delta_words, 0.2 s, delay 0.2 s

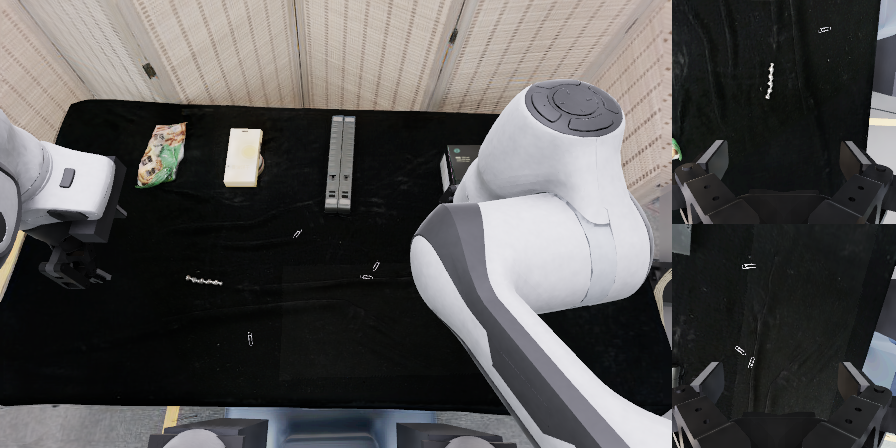R 185 562 198, 1 100 -1, 19 -1 -98, 85. L -309 521 197, 2 100 1, -2 1 -100, 85. Camera 842, 1 91 40, 100 -1 0

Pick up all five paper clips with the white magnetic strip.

R left 50 down 19 away 5 ccw 7 L left 37 down 1 near 9 tipaway 0
